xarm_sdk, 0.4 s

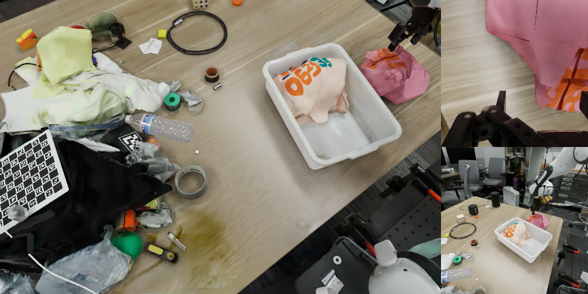R 535 -372 79, 0 0 -100, 20 98 0, 80. Camera 245 499 794, 38 -25 -89, -55 -84 0
arm.set_servo_cartesian([535.2, -371.5, 78.8, 179.9, 0.0, 168.7])
arm.set_gripper_position(794)

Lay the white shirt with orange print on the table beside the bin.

arm.set_servo_cartesian([531.9, -368.3, 96.7, 179.8, -0.3, 168.6])
arm.set_gripper_position(790)
